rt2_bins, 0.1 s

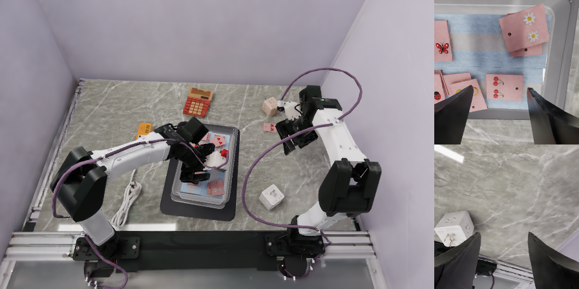R 299 -313 157, 24 11 -97, 44 -90 1, 57. L 223 13 110, -4 -53 -85, -98 17 -7, 67. Camera -185 21 933, 53 -7 -84, -4 -100 7

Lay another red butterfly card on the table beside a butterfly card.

0 129 144 129 128 127 143 84 130 133 139 129 129 136 84
